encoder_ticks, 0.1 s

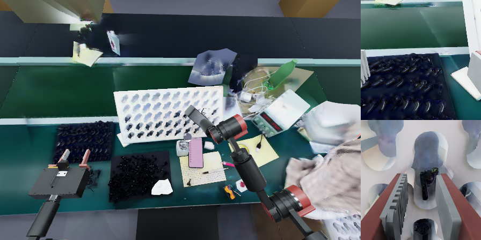R joints 146 -104 -117 -52 0 74 70, 637 -71 122, 60 6 -80, -49 -76 -42, 19. L joints -50 -88 105 -141 28 35 -20, 438 413 178, 93 2 -37, 1 -100 -3, 70. Torso joints 573. Base. Head 0 54. Camera 339 37 784, 37 -4 -93, 0 -100 5
3714,861,719,1454,2047,2895,2844,19,1481,1044,3240,447,2370,2447,1825,70,573,0,0,2048,2048,2666

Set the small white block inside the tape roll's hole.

3714,862,719,1441,2047,2906,2844,20,1481,1044,3240,447,2370,2447,1825,70,573,0,0,2048,2048,2664
